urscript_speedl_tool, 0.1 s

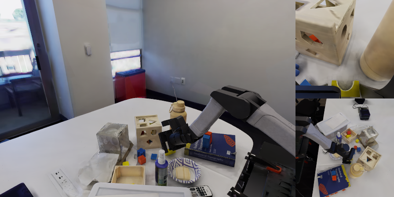R 102 592 754, -33 62 71, 91 0 43, 72. Camera 619, -1 37 93, 100 2 0

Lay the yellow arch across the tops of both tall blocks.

speedl(in_tool([0.000, 0.000, 0.000, 0.00, 0.00, 0.00]), a=5)
rq_move(9)
